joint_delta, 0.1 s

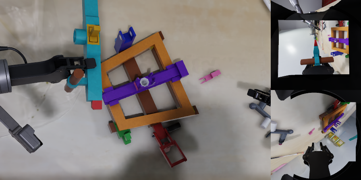R joints 91 97 -114 -120 -65 -29 -1, 364 -245 133, 47 57 -67, -16 80 57, 27. L joints -95 92 111 -109 30 -54 18, 359 183 281, 26 -95 -17, -1 18 -98, 22. Camera 178 198 848, 24 -18 -96, 1 -98 18

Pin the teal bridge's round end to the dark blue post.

R507513516491584467607501 L500500500500500500500488
